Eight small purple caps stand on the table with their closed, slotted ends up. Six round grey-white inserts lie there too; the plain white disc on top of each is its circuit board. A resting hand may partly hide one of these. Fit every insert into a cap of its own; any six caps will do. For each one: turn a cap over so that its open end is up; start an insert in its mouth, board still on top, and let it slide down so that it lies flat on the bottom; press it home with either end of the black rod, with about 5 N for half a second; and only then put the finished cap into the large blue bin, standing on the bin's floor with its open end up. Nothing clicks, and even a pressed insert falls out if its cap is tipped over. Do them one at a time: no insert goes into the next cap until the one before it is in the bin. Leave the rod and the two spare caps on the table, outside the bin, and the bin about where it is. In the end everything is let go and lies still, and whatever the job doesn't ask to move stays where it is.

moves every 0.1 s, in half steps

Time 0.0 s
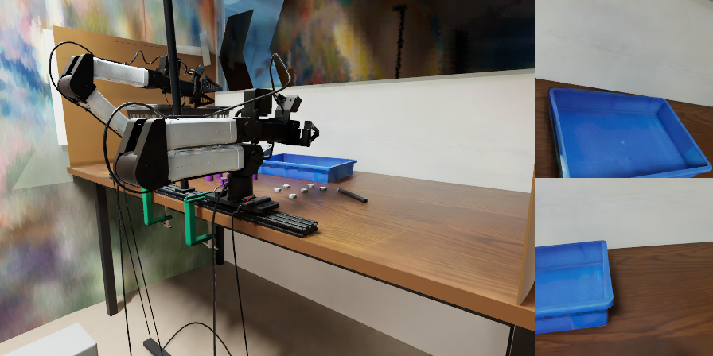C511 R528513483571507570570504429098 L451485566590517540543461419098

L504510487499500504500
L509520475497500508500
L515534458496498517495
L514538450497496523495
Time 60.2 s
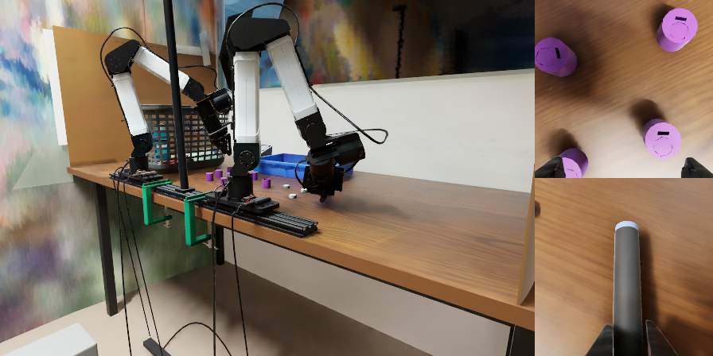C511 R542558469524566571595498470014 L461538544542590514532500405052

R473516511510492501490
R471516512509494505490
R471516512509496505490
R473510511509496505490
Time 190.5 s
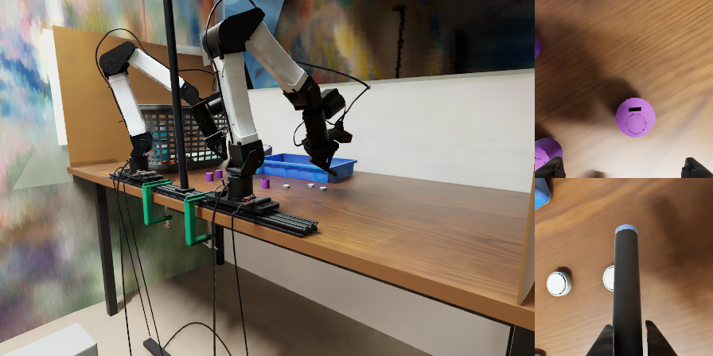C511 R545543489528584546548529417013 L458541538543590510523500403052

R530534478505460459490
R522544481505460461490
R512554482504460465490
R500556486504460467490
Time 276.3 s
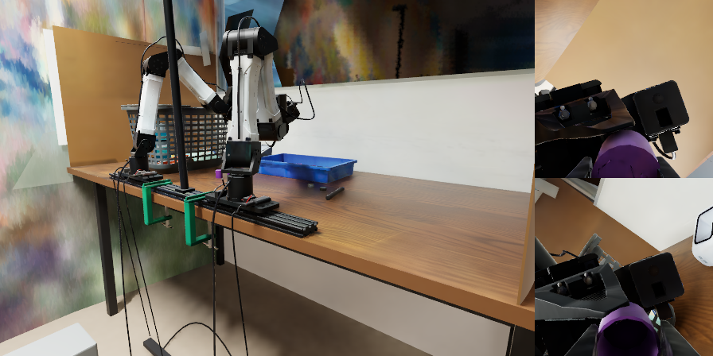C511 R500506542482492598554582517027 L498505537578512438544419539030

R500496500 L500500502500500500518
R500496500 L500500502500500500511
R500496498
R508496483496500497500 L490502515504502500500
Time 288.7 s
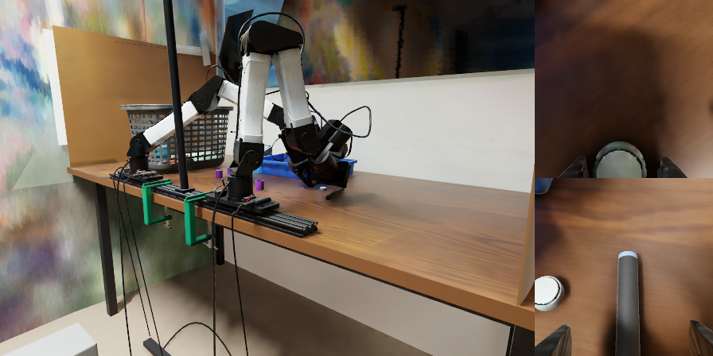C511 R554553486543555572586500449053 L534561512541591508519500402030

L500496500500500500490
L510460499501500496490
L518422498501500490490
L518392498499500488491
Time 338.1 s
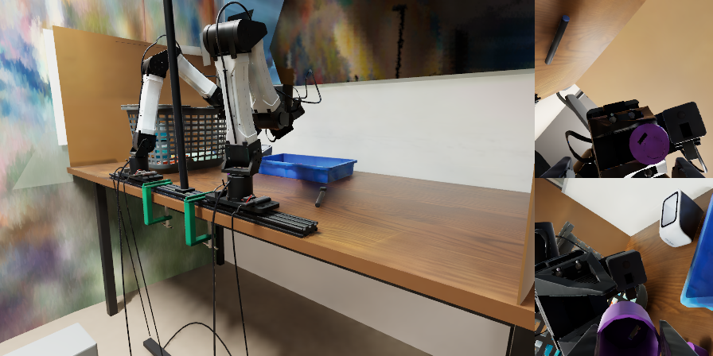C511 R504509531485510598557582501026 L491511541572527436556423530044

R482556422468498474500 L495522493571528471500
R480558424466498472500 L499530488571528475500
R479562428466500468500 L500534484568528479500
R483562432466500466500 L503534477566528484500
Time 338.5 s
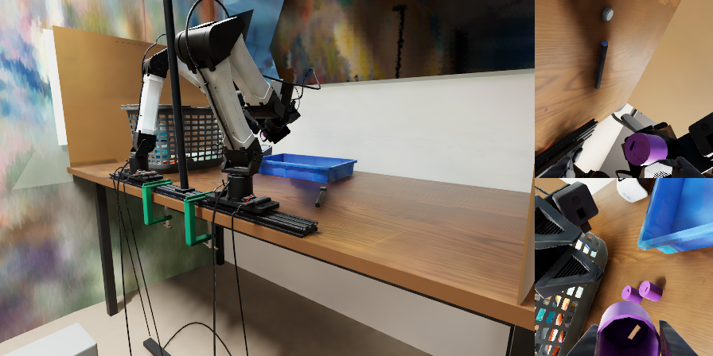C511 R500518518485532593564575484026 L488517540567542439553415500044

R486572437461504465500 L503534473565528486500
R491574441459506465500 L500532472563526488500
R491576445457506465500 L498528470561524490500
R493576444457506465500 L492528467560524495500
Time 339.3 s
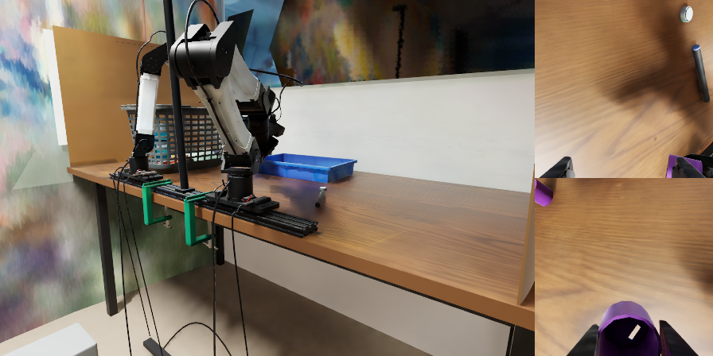C511 R493538502501572570581541457026 L486531532555571457544431442044

R511580458454512469500 L487528475558522497500
R513576460452514472500 L489524479558520497500
R516562468456516473500 L490520485558520497500
R519544477461516475500 L490514487558520497500
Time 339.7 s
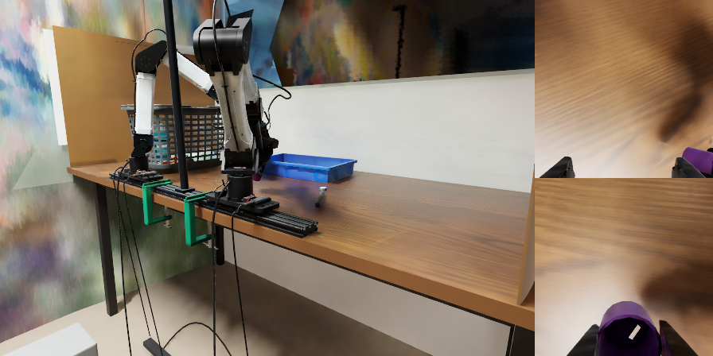C511 R492551496511587548584518449026 L485536529551582472537450422044

R521526489469514476500 L491510491558520497500
R519520492473512477500 L491508495558520497500
R515518492480510482500 L492506497558520497500
R513516492486510486500 L492506497558520497500
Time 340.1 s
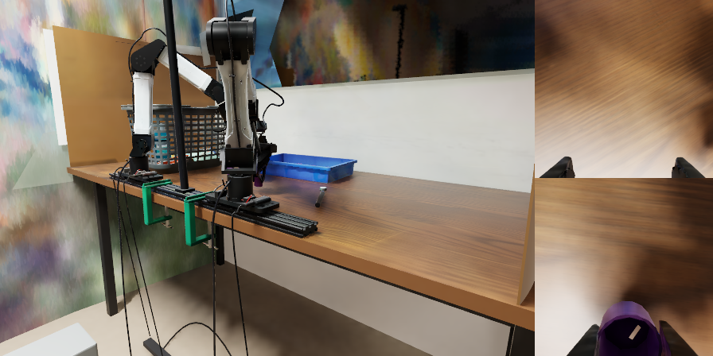C511 R494555495520592535583502445026 L484538528548587489528473408044

R511514493493508491500 L494504497556520497500
R509514493495506493500 L492504497556518497500
R507516495497504494500 L492498501542514497500
R505520493498504496500 L492494503526508497500
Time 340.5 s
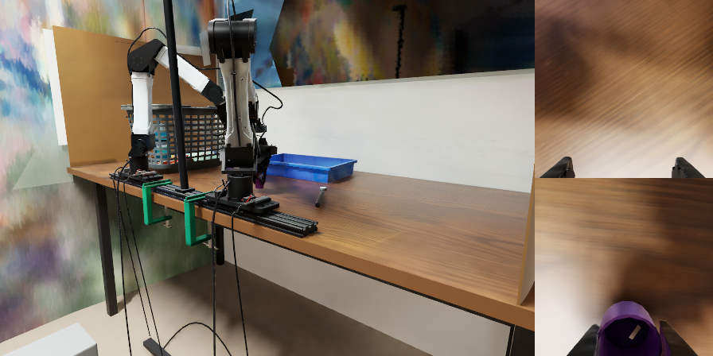C511 R494556496523591534582500443026 L483540528547588505520494402044

R505518489496502497500 L497488504516504496500
R504516483494502497500 L498488498509504495500
R504514481494502497500 L497488494505504495500
R506514481496502497500 L499488492505504493500
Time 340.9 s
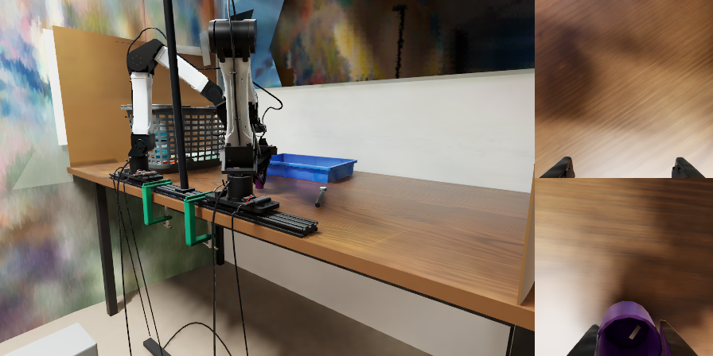C511 R494556497523591534582501443026 L483540529548587508520498402044

R504514481496502497500 L499490492503504496500
R505514479494502497500 L497496494
R504514481494502497500
R502508488
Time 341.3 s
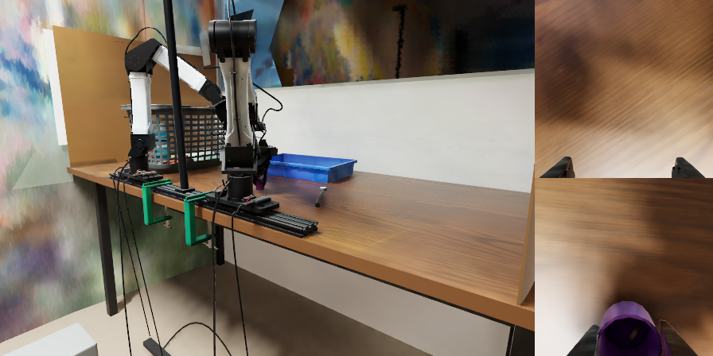C511 R495557495524591533582499443026 L483539528549587509518499402044

R501506490
R501504494
R499504494
R500502496
R500502496
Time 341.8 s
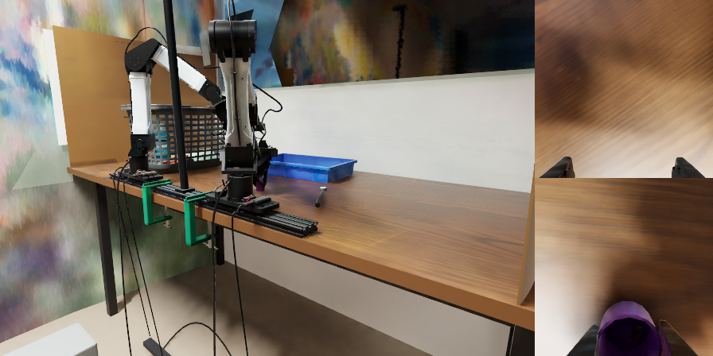C511 R495558495525591532582498442026 L483539528549587509518499402044

hold
hold
hold
R500500500500500500529 L517502506
R500500500500500500529 L532502514
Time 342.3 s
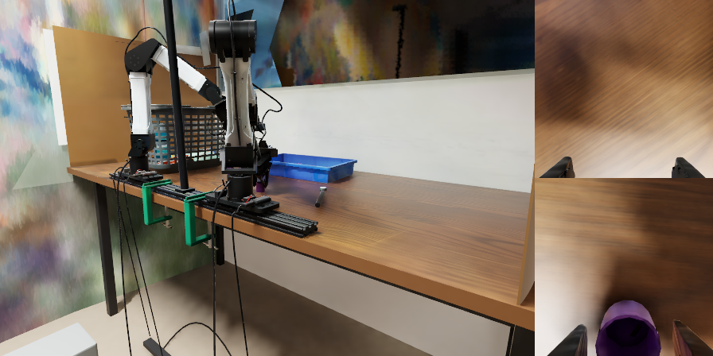C511 R495558494525592532582498442046 L483539528549587509518499402044

R500500500500500500516 L557504523500502500500
L580504530
R500472512506500499500 L589504531498504498500
R499444526512500500500 L586504530
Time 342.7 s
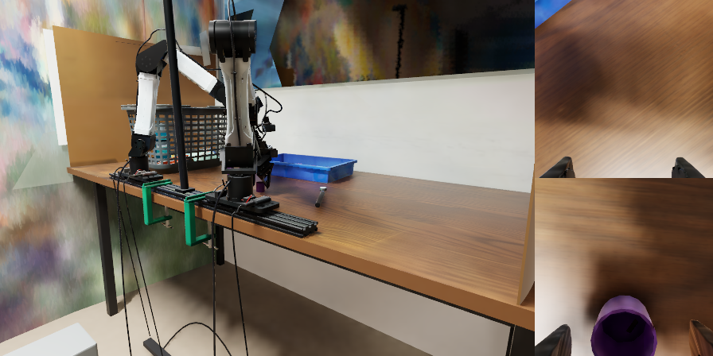C511 R495558493525592529582496442053 L493539531549586509516501401044

R501432538516500500500 L569502522498504496500
R508408547522500499500 L570506515498506498500
R516400534516500500500 L578508512498506498500
R516418528516500500500 L566508512
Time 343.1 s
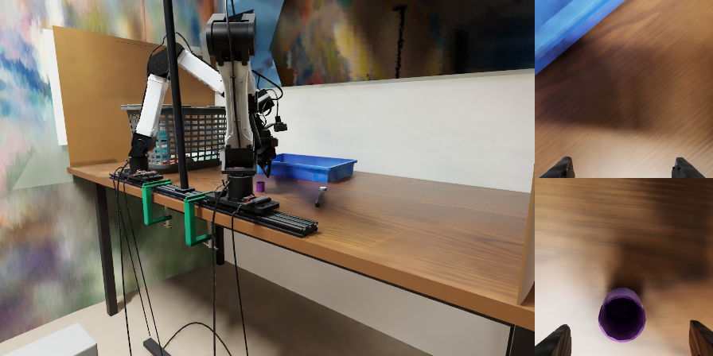C511 R496548494525591531581498442054 L504539532552585508513501401044

R534438516518496500500 L563512504496506500500
R553460489512494499500 L572514495496508500500
R563472472512488497500 L584514481496508499500
R562490462511482495500 L579518470496510500500
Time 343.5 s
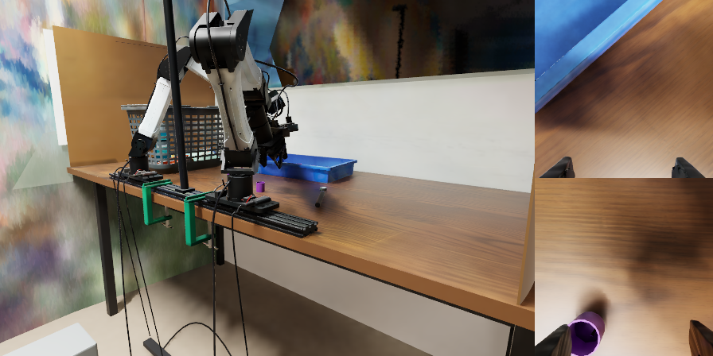C511 R506542491529589536579500438054 L514540531553585506511501401044

R533500474506480497500 L555518473496508502500
R532502478510476497505 L551516459496510500500
R541504475513474494505 L555516453498510500500
R532500480513478494500 L548516462498508500500
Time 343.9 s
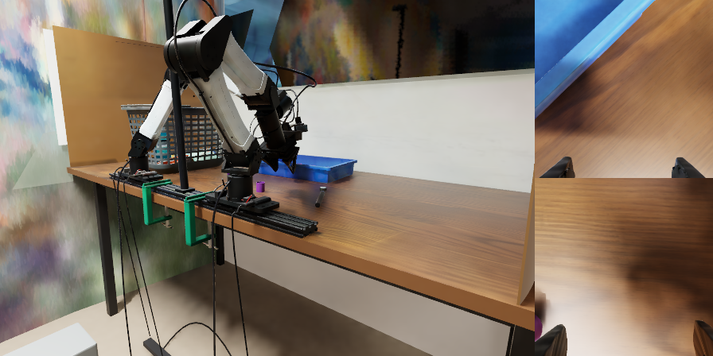C511 R515545484530587539580499440058 L522540525554584504506501400044

R530500484515472492500 L545522454498508500500
R542498481519470492500 L546522452496508500500
R531498486515474492500 L539520461496506502500
R529496488519466490506 L541522455496506502500
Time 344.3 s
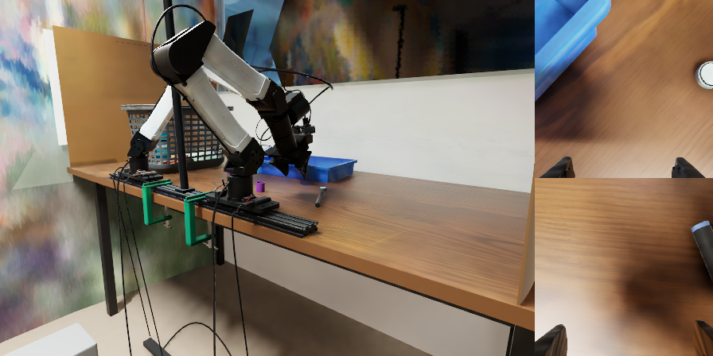C511 R522546478530585543582500442058 L527541518555584501501501400044

R540498483523466489506 L546522450498506500500
R531496488519472490500 L541522461
R524496495523466487500 L535528459498504502500
R533494494528466484500 L538530463498504502500
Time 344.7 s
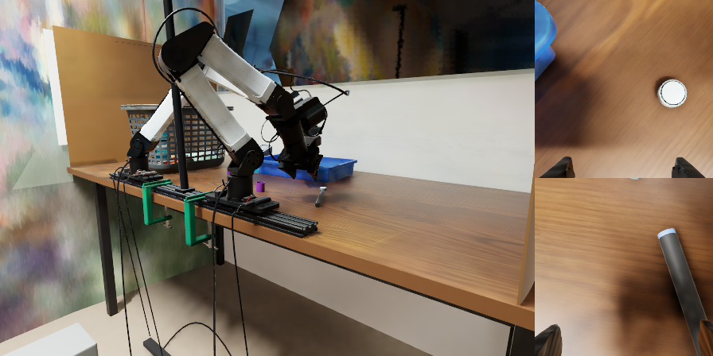C511 R529548473530580552585501448063 L532541510556583498495500400044

R541494489532466482500 L540530463498506500500
R532496496532464482500 L536534463498506502500
R527490505533464478500 L531536470498506502500
R527484507535466475500 L527536474498508500500
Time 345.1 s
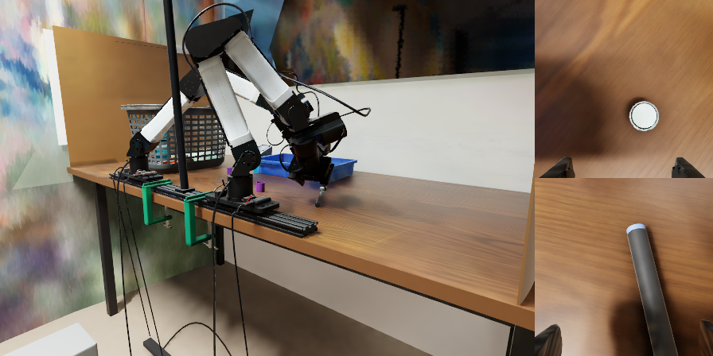C511 R534552469525573563590506457063 L536544505556582496492500400044

R525482509533470476500 L524536481498508500500
R527478509531472472500 L524534483498508500500
R530474510529476472500 L522532483498508500500
R531474508527480472500 L520532483498508498500
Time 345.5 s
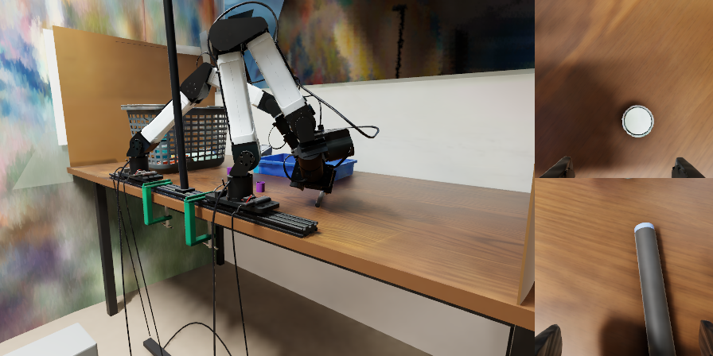C511 R535555469521565573594507466063 L538546504557582495490501401044

R533476508525484473500 L520532483498508498500
R531478506521488475500 L516536486498508500500
R527480507518490480500 L511544489499506504500
R527482505514494482500 L511546491499506504500
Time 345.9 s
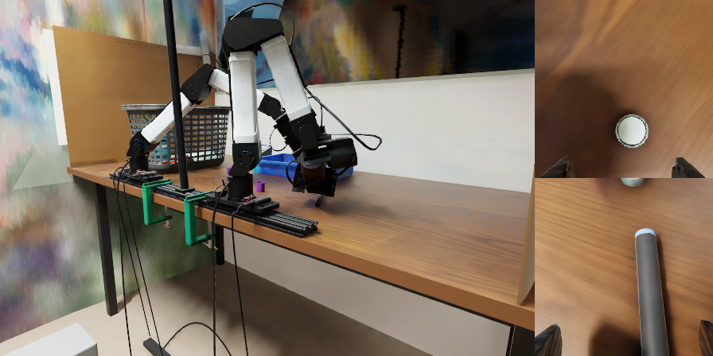C511 R535556469520560577596505471063 L539548503558582494488502401044

R527480503512496482500 L509540491496504502500
R525478503510496485500 L509532491
R521476503510498487500 L505532493
R521476503511498489500 L503534494497504506500
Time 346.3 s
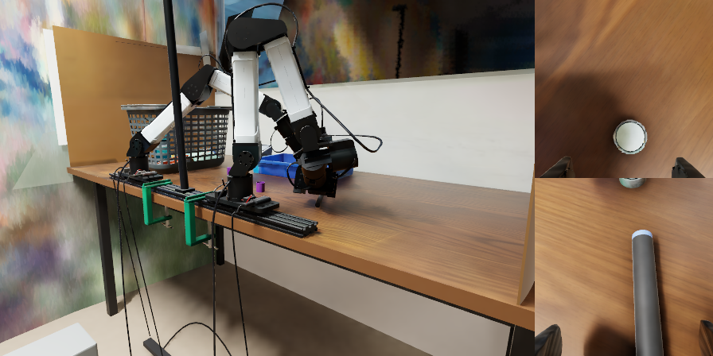C511 R536556469521559578596503472063 L540548502559581494487502401044

R521476503511498489500 L503534494497504506500
R520476501511498489500 L503534494497502504500
R518480502507498491500 L503526496
R514486502505498493500 L506510497
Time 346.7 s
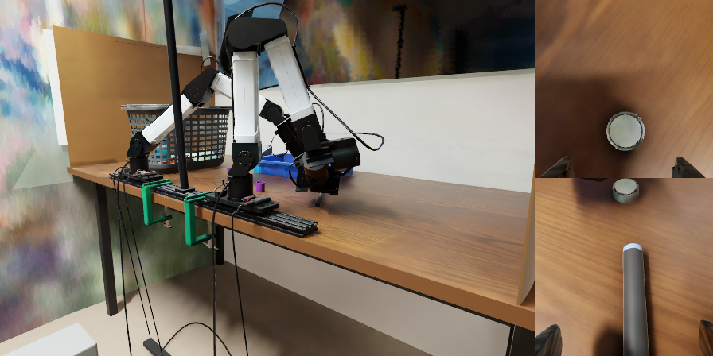C511 R538554470522556580596501473063 L539553502556583492486500401044

R506492501 L508498499
R504498500 L508492499
L506494501
L502496502
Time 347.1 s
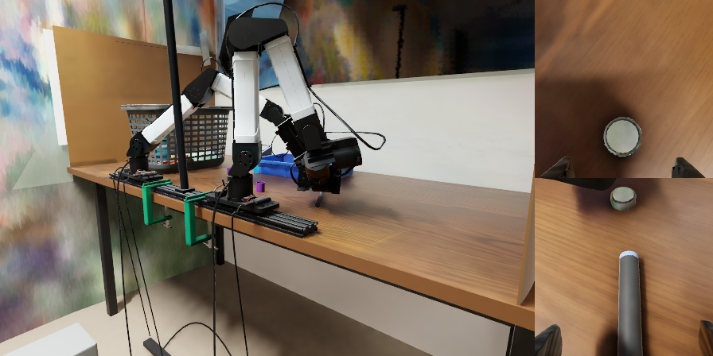C511 R539553470522554581596500473063 L540552501557582492486500401044

L502498502
hold
hold
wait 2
L506508501
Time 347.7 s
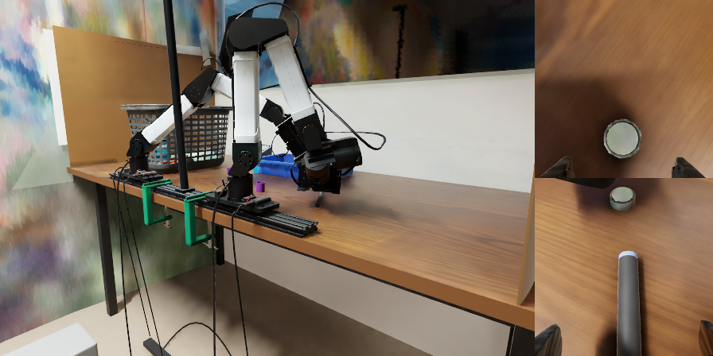C511 R539553470522554581596500473063 L540552501557582492486500401044

L514516500
L514522500
L510526501
L506522501502500500500
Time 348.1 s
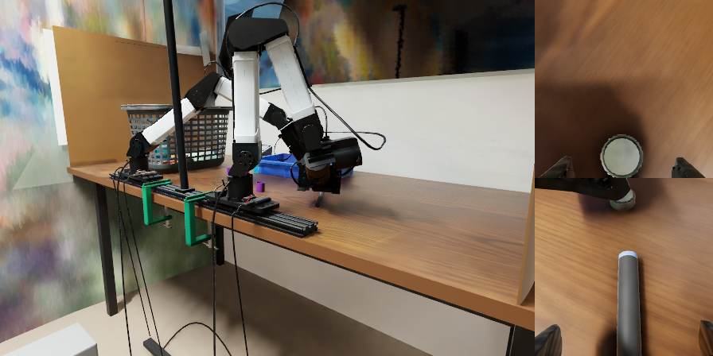C511 R539553470522554581596500473063 L543555501557582492486500401044

L506516501
L502514502
L500516502500500498500
L498518502
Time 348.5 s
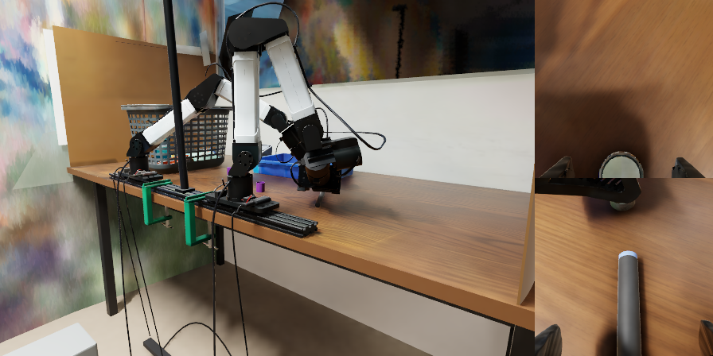C511 R539553470522554581596500473063 L545556501560579491485500401044

L490526503
L484534504503500506500
L480542504503500508500
L478544505503500510500
